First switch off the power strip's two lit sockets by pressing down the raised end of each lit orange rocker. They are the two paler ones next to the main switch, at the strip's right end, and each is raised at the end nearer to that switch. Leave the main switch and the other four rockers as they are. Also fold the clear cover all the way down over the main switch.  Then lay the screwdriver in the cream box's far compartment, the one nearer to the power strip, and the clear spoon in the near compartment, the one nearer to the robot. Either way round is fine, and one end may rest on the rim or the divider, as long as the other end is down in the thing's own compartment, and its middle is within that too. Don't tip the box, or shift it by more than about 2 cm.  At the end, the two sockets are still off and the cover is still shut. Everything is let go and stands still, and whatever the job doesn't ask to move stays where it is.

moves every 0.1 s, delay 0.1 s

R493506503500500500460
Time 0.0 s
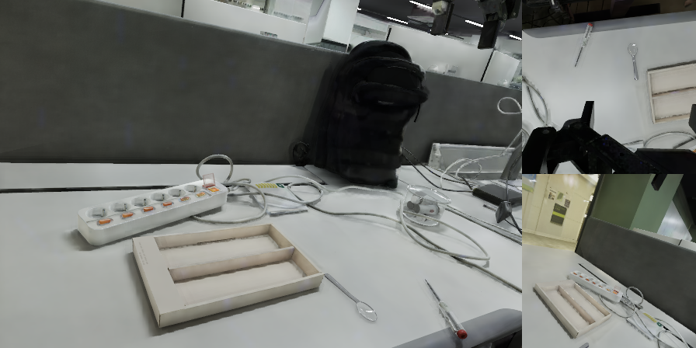C521 R571489378503599484405498467089e593409272

R485511506500500500460
R471523511500498501460
R458532516501497502460
R445543521501495503460
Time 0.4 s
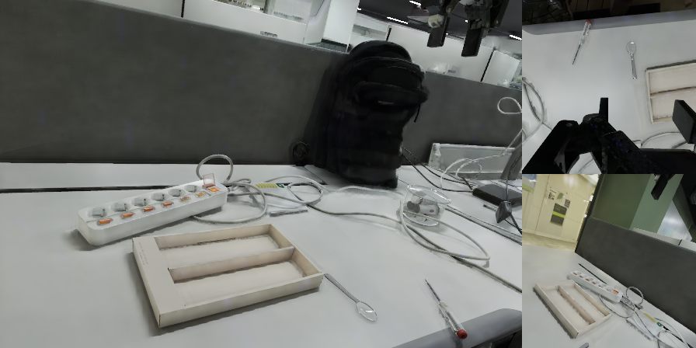C521 R568492380503599485406498465059e592409275

R437549524501493504460
R433553526500492505460
R432554527500492506468
R432554529500491506478
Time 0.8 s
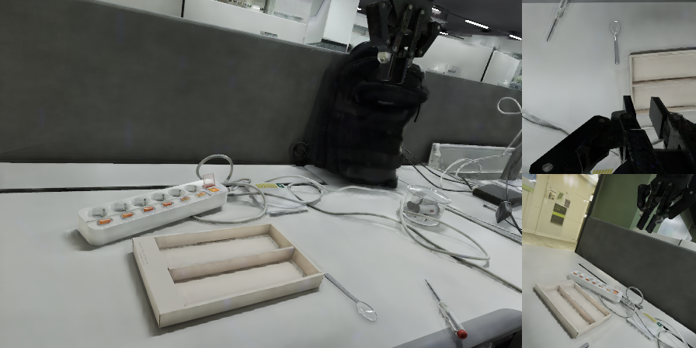C521 R550505385501599486409495458017e587409285

R432553531501490506488
R431551533501489506500
R430551534501489506500
R430551534500489506500
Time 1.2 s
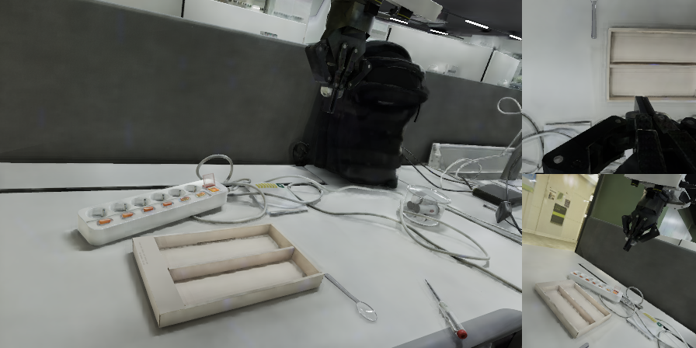C521 R530522391497599487414491449000e578411299

R429551534500489506500
R429552535500489507500
R428553536501489507500
R428553536501489507500
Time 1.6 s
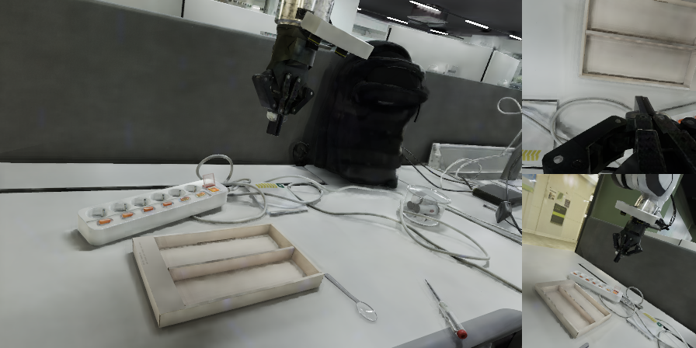C521 R511537398493599487421487440000e567418314

R427553536501489507500
R431553534501490506500
R435553533501492506500
R446551529501494504500
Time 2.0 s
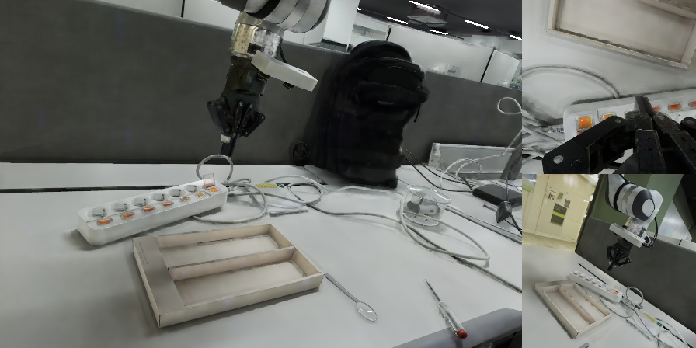C521 R492553405490599486428484432000e556429327

R455548525500497504500
R466540521500498503500
R473533518
R479523515
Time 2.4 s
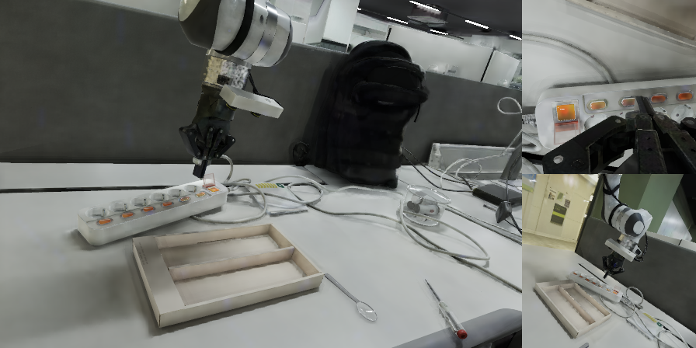C521 R481567410489598485431482430000e549442336

R482516512
R486508510
R489503508
R491500506
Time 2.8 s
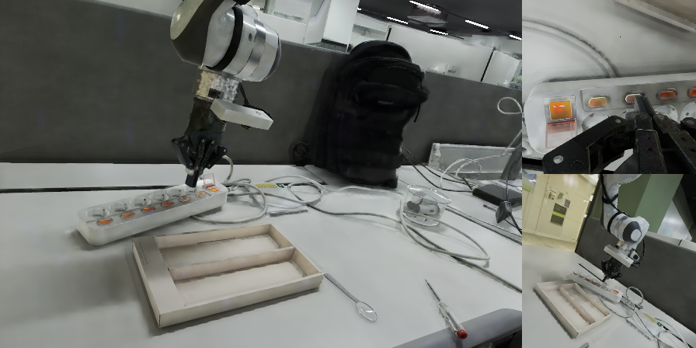C521 R478573412489598485432482429000e546447339

R493498505
R494498504
R494499503
R496500502
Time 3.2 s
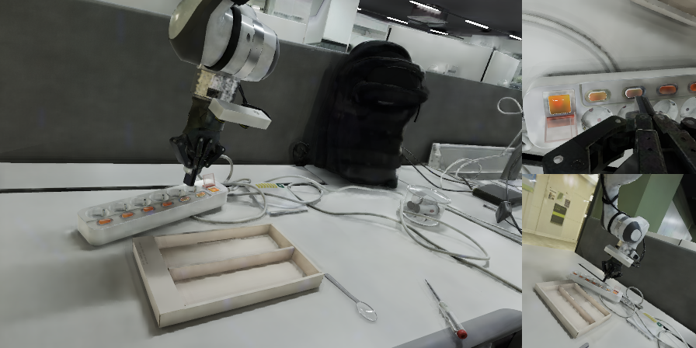C521 R477572413488598486432481429000e546448339

R498501501
hold
hold
hold
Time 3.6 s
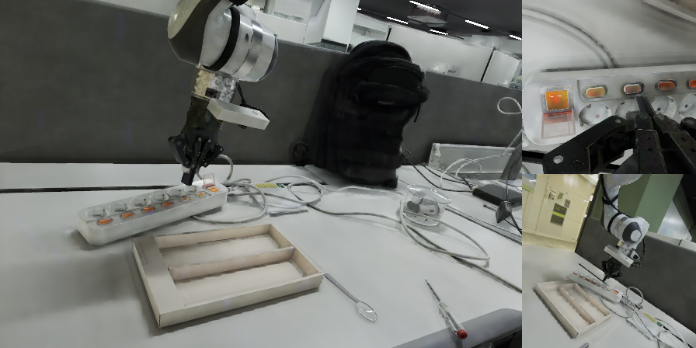C521 R476573413487598486432481429000e546449339

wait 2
R500502501
R500505502
R500506502
R500509502
R499510503
R499509503
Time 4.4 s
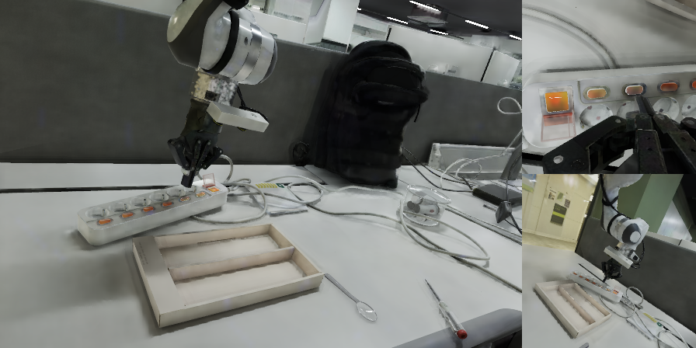C521 R476574413487598486432481429000e545450340

R500509502
R500509502
R501508501
R501509500
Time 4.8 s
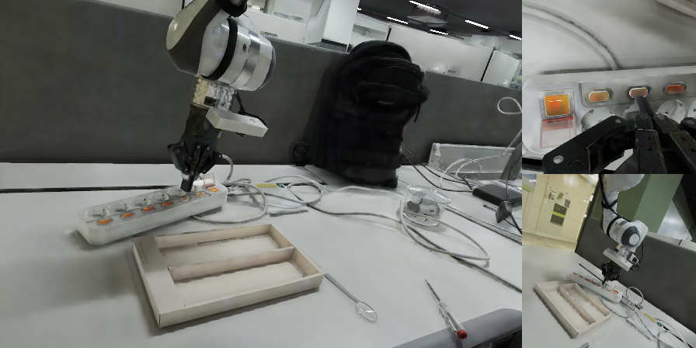C521 R476577414487598486432481429000e545451341

R502509499
R502508499
R503508498500499500500
R503508498
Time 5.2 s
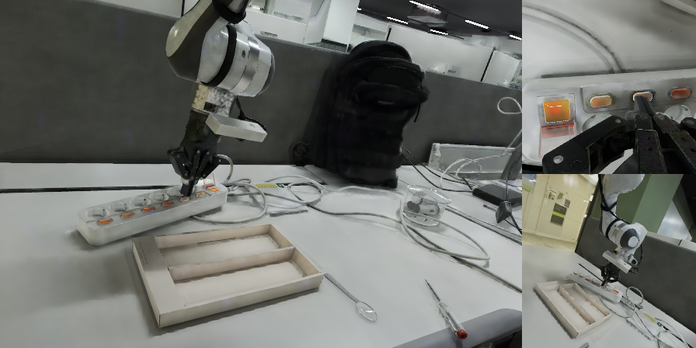C521 R476579413487598486432481429000e544452341

R503507497
R504509497
R504512496
R505513496
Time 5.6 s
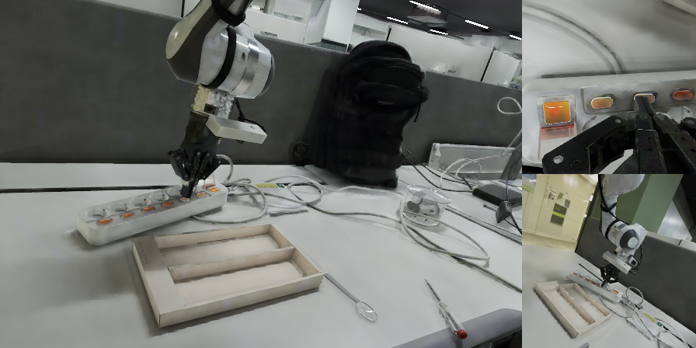C521 R476580414487598486433481428000e544453341

R505516495
R506519495
R506521494
R500500500
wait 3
R502498498
R504496497
R505494496
R506492495
R508490495
R509488494
R512487495
R514487496
R516488495
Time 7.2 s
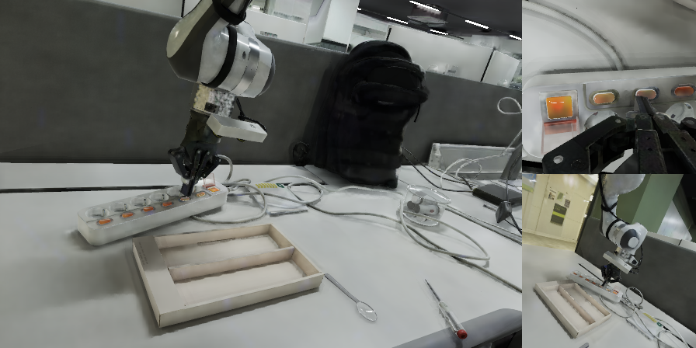C521 R476579415486598487433481429000e545453341

R517489496
R517490496
R516491496
R516491497
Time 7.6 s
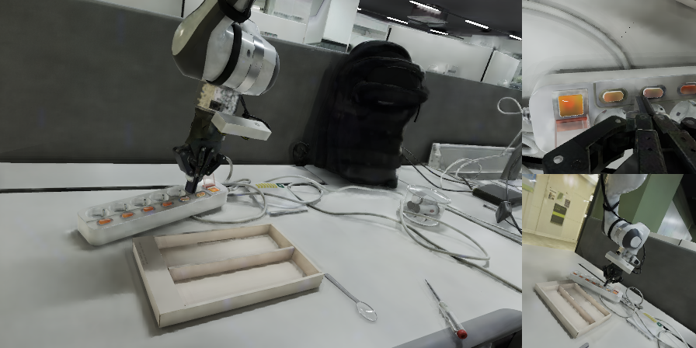C521 R478578416486598487432481429000e546452342

R516492497
R515492497
R515492498
R515492499
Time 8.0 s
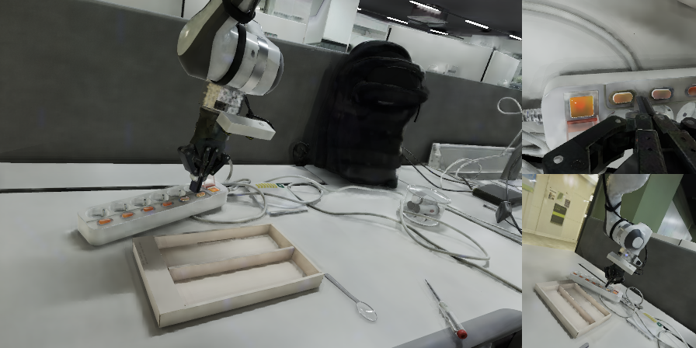C521 R480578418486598487432481429000e547452342

R514492499
R514493500
R514494501
R513495501
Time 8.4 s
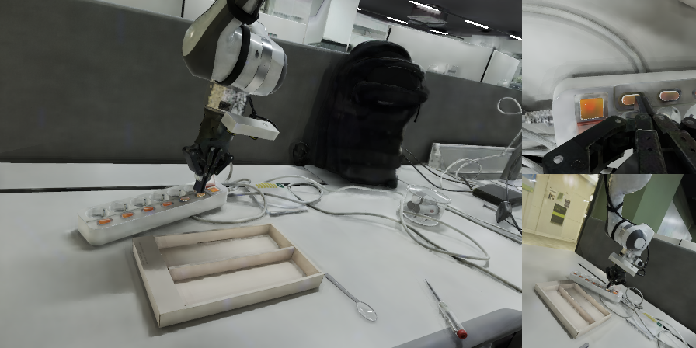C521 R482578419486598487432481429000e547452343

R511497500
R510500500
R508502499
R507505499
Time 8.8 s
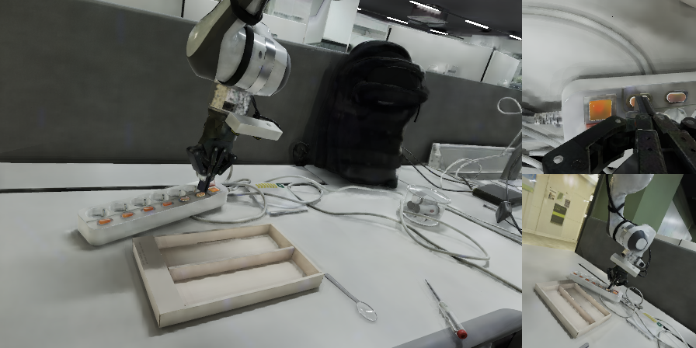C521 R484578420486598487432481429000e548452343

R506507498499498499500
R505508499
R505508500
R504510500
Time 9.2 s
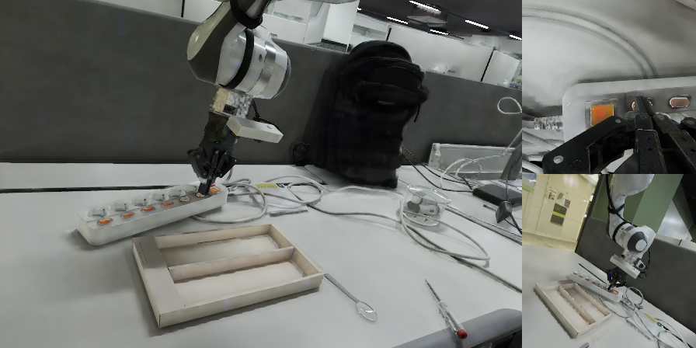C521 R484580420486598486433481428000e548453344

R504511500
R504514500
R504517500
R504519500
R504522499
R500500500500500500500
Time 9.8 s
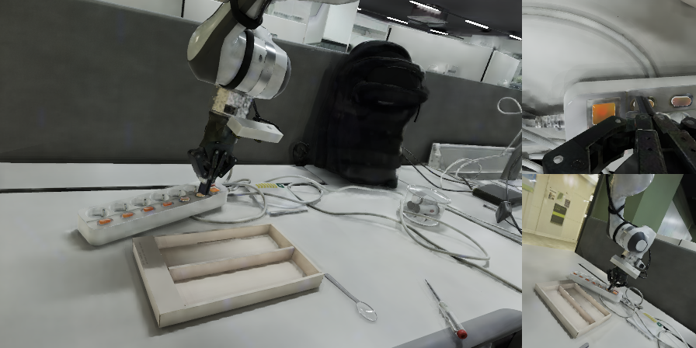C521 R484580420486598487433481428000e548453344

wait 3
R496493503
R493486507
R486484513
R481484518
R478490522
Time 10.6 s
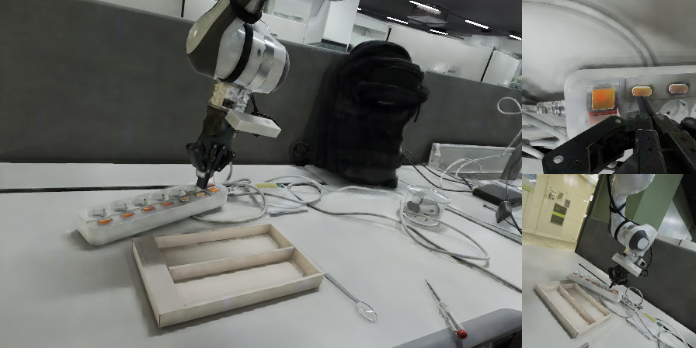C521 R482576422485598487434481427000e548454344

R478497526
R488502530
R499505534500501497500
R515506526500501496500
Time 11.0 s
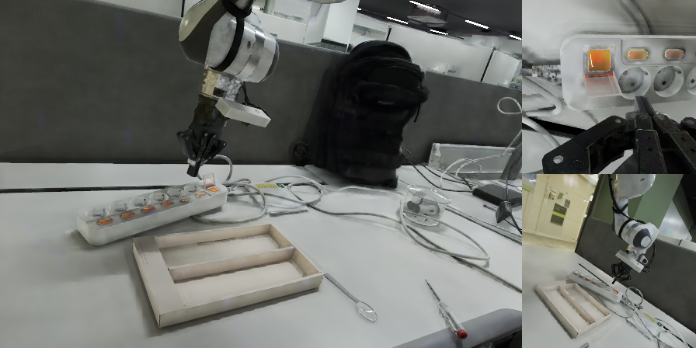C521 R476574428484598486435479427000e546459346

R526505517500501496500
R530503502500501497500
R531499491
R529498483
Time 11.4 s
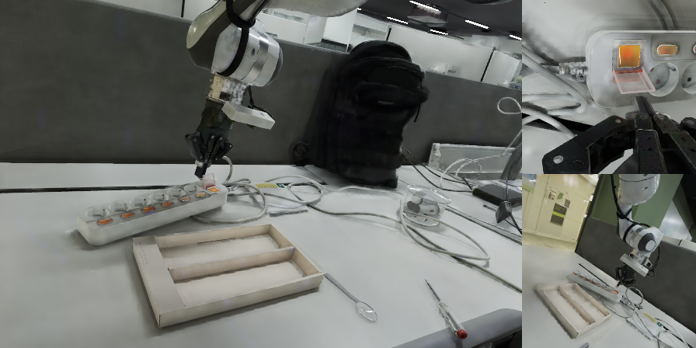C521 R480576433485598486433480428000e547464348

R528495478
R526494476
R525493476
R522496479
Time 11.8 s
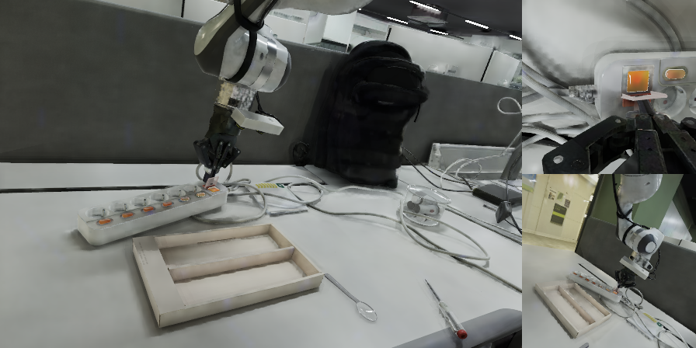C521 R485578430486598486433480428000e549460348

R520498481
R516500485
R512502488
R510504489
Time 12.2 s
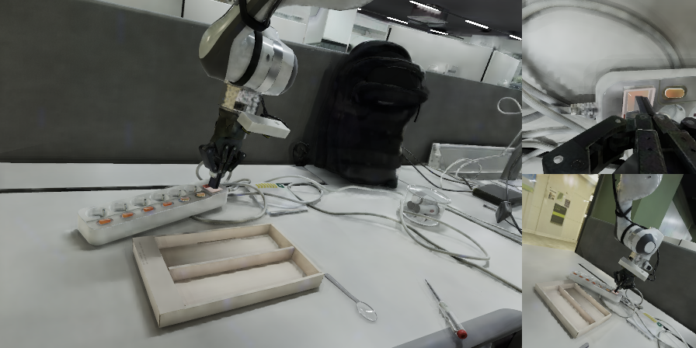C521 R489579428487598487433481428000e550456346

R509506490
R508507491
R508509491
R508509491
R508509491
R508509491
R508509491
R508509491
R508509491
R508509491
R508509491
R511500489
R515491487
R530483478498500499540
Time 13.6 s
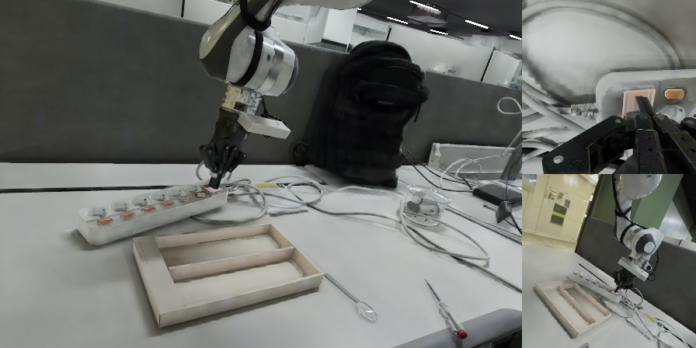C521 R489579428487598487433482428000e550455346

R545475470498500499540
R563476460498505498540
R576480451498510497538
R585484443498514495529
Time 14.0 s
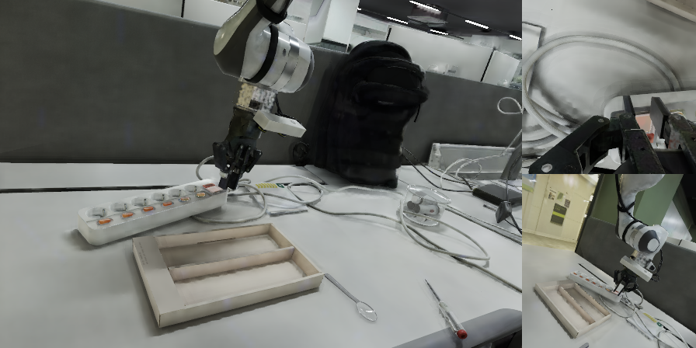C521 R499576423488598486431481430028e554448344

R588487439498517494519
R588488437497520493509
R586487436497522493500
R585487437498522493500
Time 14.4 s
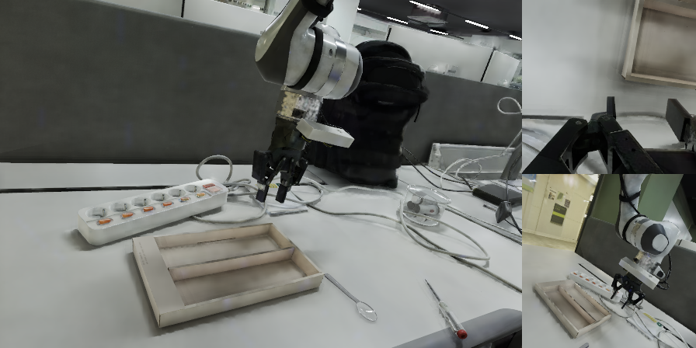C521 R523575411491598484421483441053e562435337

R583487438498522493500
R582488439498522493500
R581488439498523493500
R580489440498523493500
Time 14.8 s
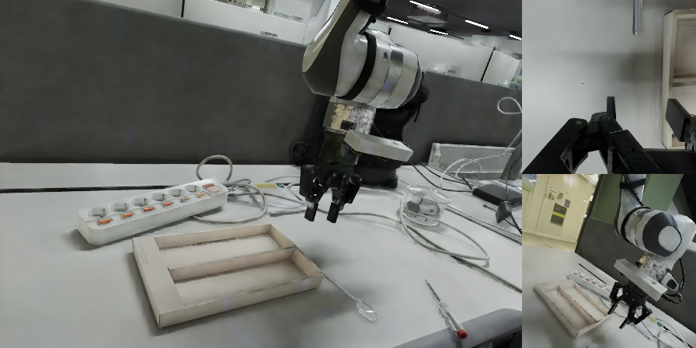C521 R548574397495598481409488459053e569426329

R580489441498522493500
R579489442499521493500
R579490443499521493500
R576491444499520493500
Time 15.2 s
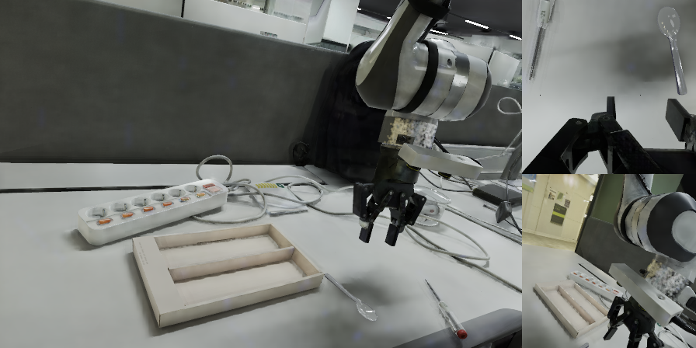C521 R572574383497598479402493480053e576420322

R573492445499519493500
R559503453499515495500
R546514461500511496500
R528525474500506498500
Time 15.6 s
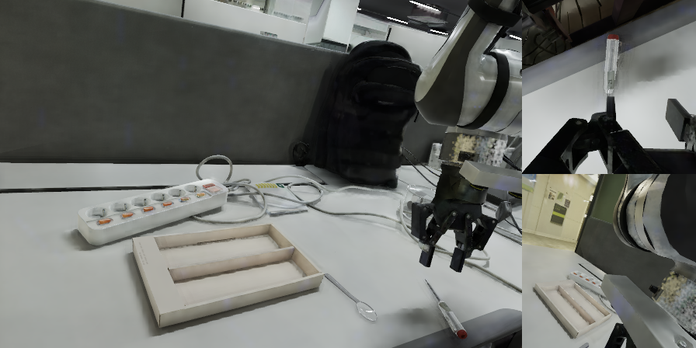C521 R594574371499597477400499498053e582417317

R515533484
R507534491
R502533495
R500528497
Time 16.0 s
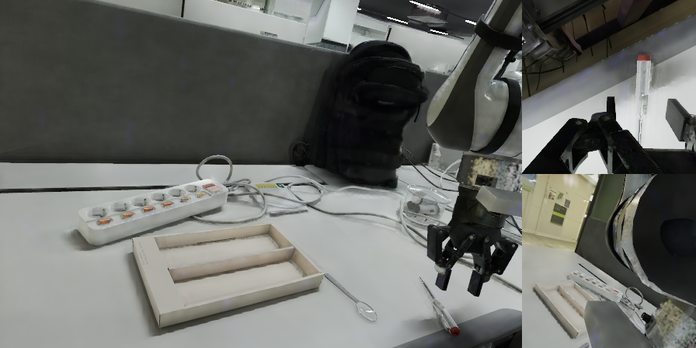C521 R600581366500597477400500502053e583419322

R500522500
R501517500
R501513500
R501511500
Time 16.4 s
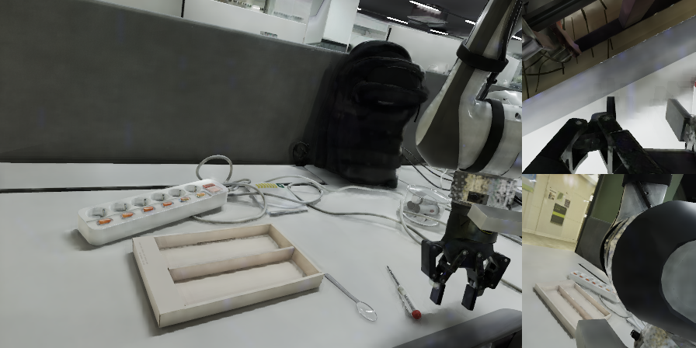C521 R600587366500597477400501502053e582423328

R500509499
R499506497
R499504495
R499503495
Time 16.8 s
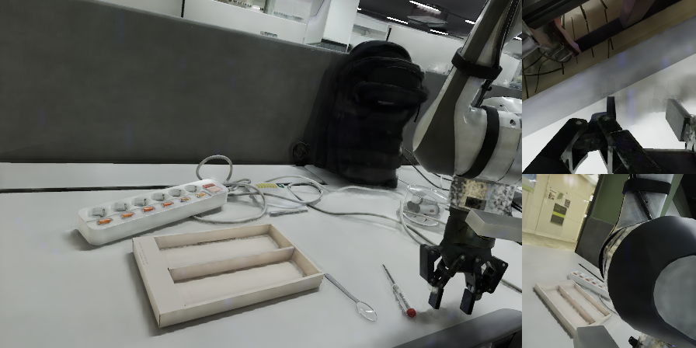C521 R600589366500597476400501502053e582425330

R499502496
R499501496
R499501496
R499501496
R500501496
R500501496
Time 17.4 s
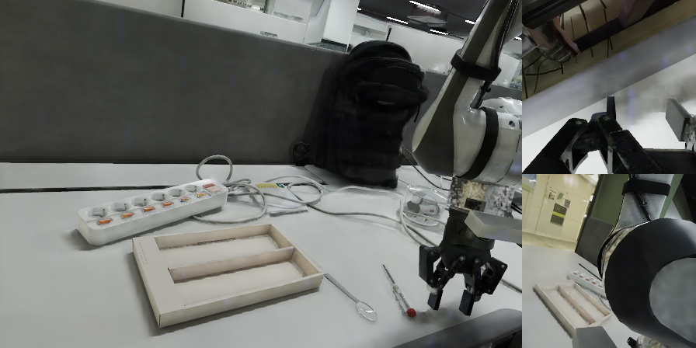C521 R600590366500597477400500502053e582425331

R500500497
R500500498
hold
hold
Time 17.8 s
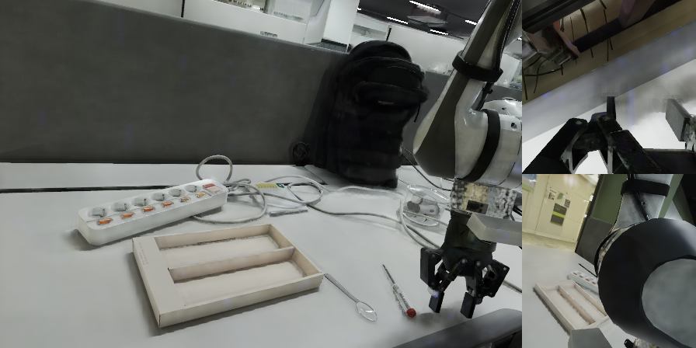C521 R600590365500597477400500502053e582425331

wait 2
R500489500
R500479500
R487470506506499500500
R475463509510498499500
R459468514514498499500
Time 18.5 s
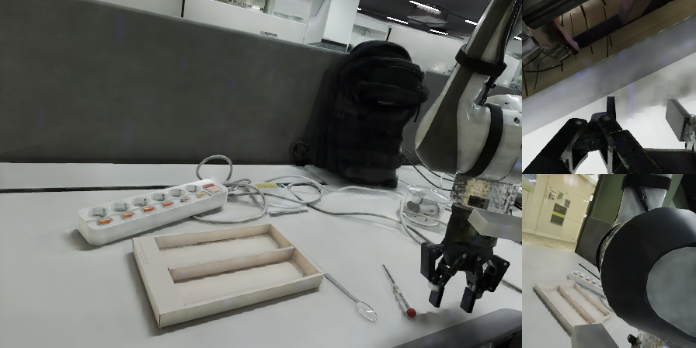C521 R599587367500598480400500501053e582423328

R450477516517498499500
R453492513515499500500
R461504510511500500500
R477513506506501500500
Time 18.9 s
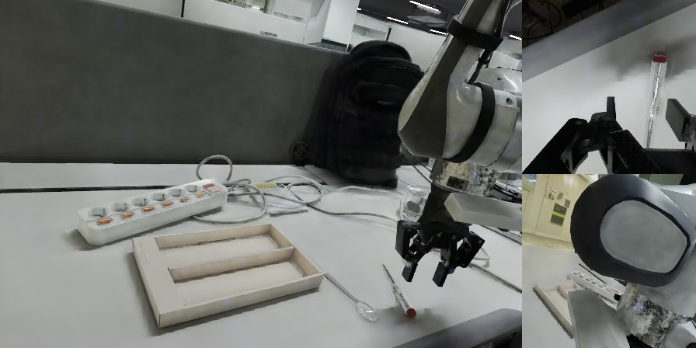C521 R586582372500600496400500498053e579419321

R490519504
R499521503
R502521503
R501518505
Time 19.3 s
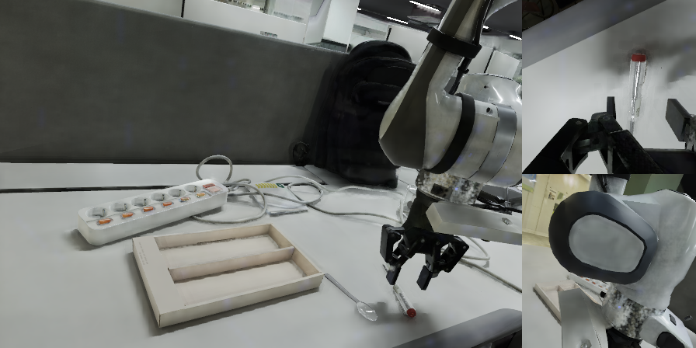C521 R582585372500600500400500499053e578421324

R499516506
R498513506
R498511506
R498508504
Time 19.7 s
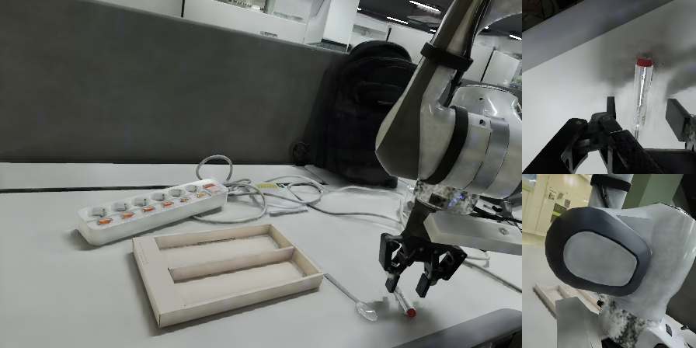C521 R582589372500600500400500499053e578423328

R498506502
R498505502
R498504503
R499503503
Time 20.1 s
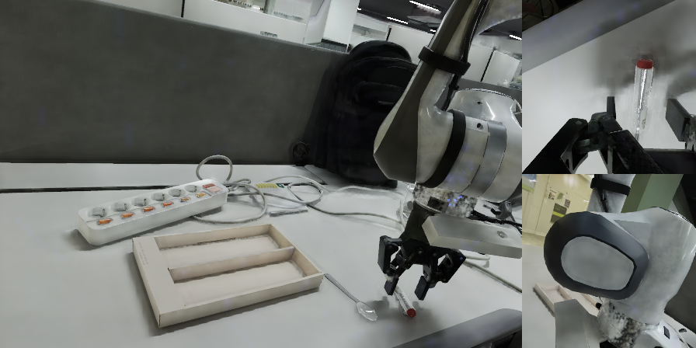C521 R582590372500600500400500499053e579424329

R499503503
R499503503
R499503503
R499503503
R499502503
hold
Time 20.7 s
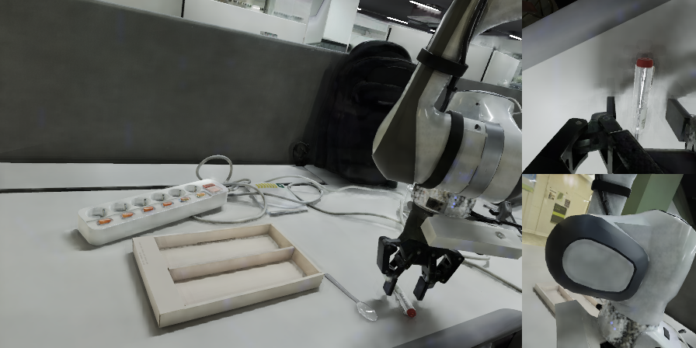C521 R582590372500600500400500499053e579425330

hold
hold
hold
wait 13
R500499499500500500460
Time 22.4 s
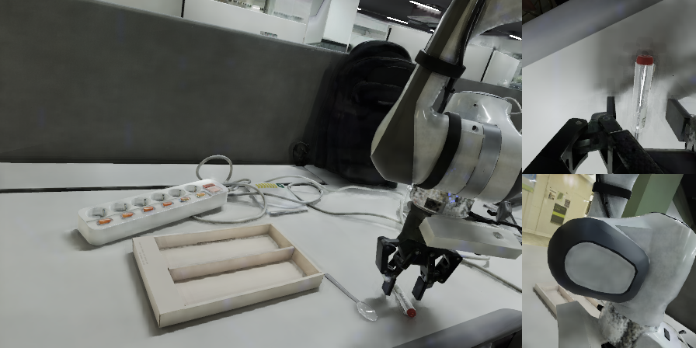C521 R582591373500600500400500499053e579425331

R500499499500500500460
R500499499500500500460
R500499499500500500462
R500499499500500500472
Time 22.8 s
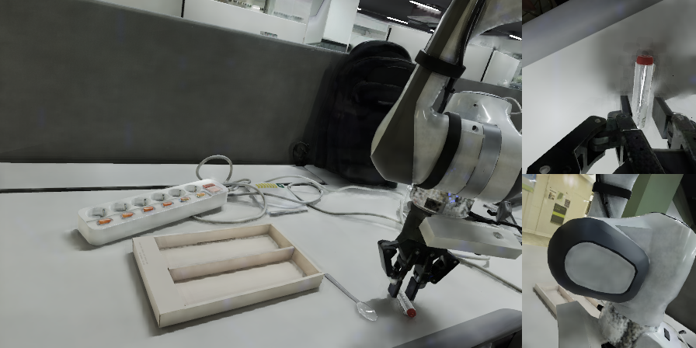C521 R582591373500600500400500499023e579425331

R500499499500500500483
R500499499500500500487
R500499499500500500487
R500499499500500500487
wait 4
R500489500
R500479500
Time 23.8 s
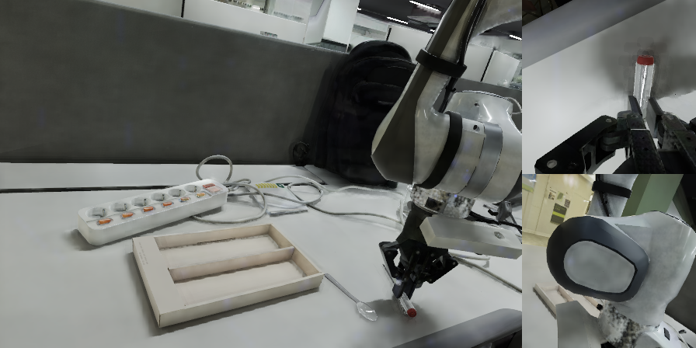C521 R582590373500600500400500499013e578424329

R496460500
R491443501500502500490
R464446503500512500490
R439454503501522500490
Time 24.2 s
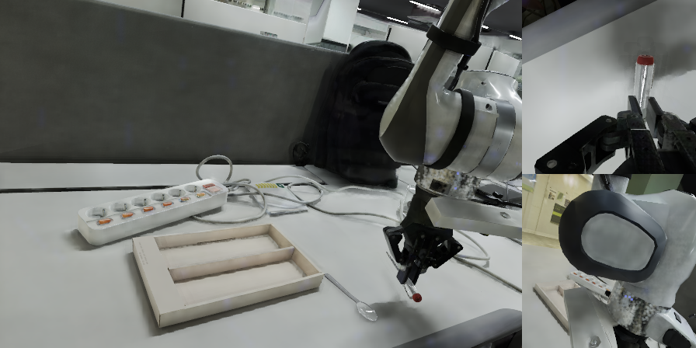C521 R581581374501600499400501499013e576419321

R419472503501529500490
R412488504500533499490
R414499508499535499490
R416504514499536498490
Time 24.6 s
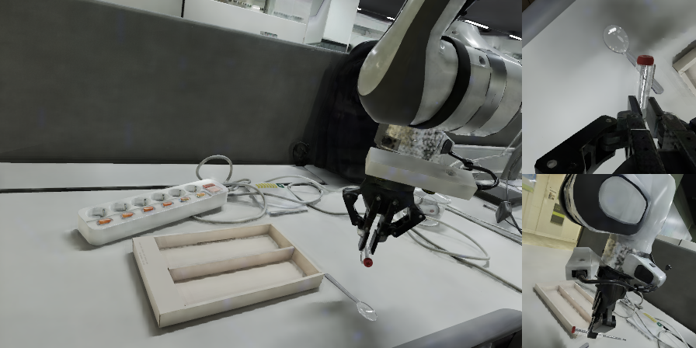C521 R557571374498600500403498526013e573414309

R416507519499537497490
R414510521499537497490
R412512522499537497490
R411514523499537497490
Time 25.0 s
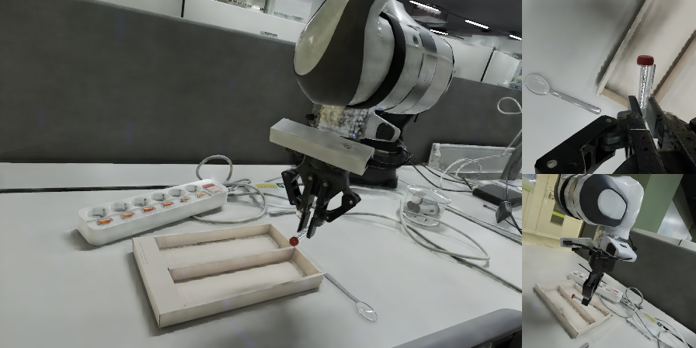C521 R530568375497600500418498558013e565416308

R416517522499535497490
R420521522499532497490
R438533522499524496490
R454544522499517496490
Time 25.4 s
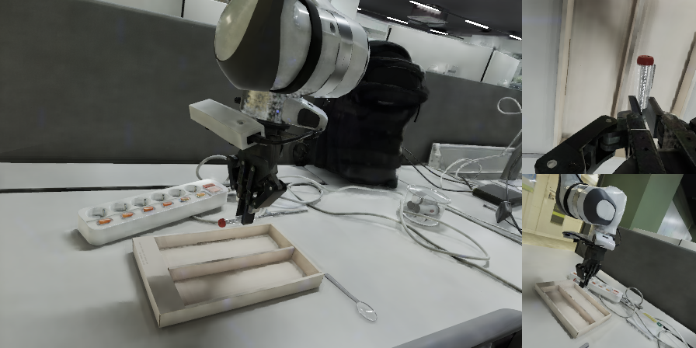C521 R504569377497600500441499581013e553422310

R473550520500510497490
R485552518500506497490
R492546515500504498490
R495539514501503499490
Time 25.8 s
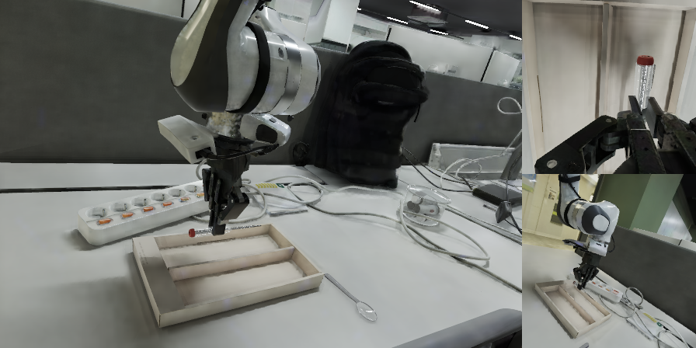C521 R496579379500600499448501586013e543429315

R496531512501503499490
R496526511
R496522510
R496520509
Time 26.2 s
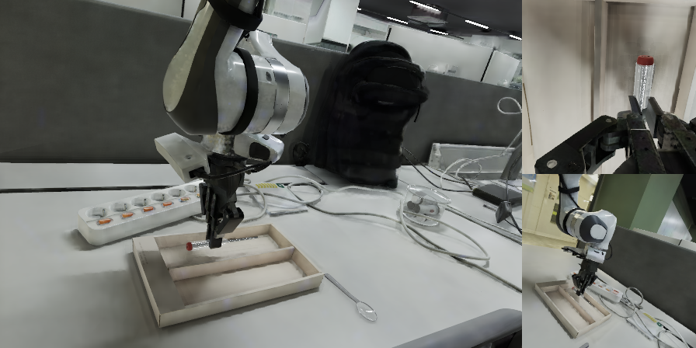C521 R496585380501600499449502586013e539434317

R498517508
R500515507
R501514505
R501513504
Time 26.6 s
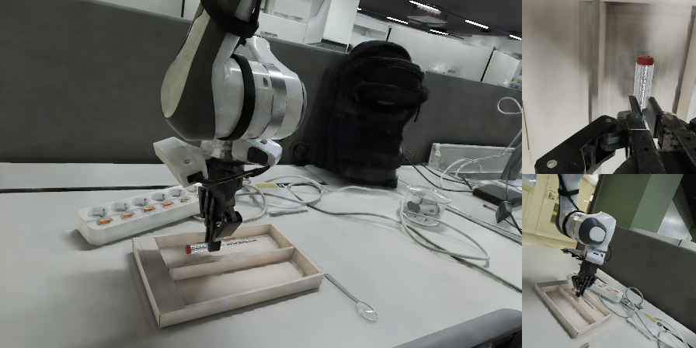C521 R495587381501600499449502586013e538435318

R501512504501502501516
R501512504501502500516
R502512504501501500516
R502512504501501500506
